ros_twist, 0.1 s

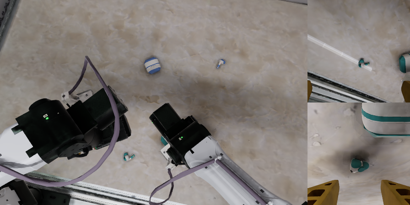R 268 -106 40, 33 -26 -91, 64 77 1, 43. L 198 134 150, 10 -6 -99, 54 -84 11, 91. Camera 151 -7 779, 24 6 -97, 21 -98 -1

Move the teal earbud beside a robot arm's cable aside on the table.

right_twist: {linear: {x: -0.001, y: -0.001, z: -0.027}, angular: {x: 0.00, y: 0.00, z: 0.00}}
right_gripper: {position: 0.043}
left_twist: {linear: {x: 0.000, y: 0.000, z: 0.000}, angular: {x: 0.00, y: 0.00, z: 0.00}}
left_gripper: {position: 0.091}
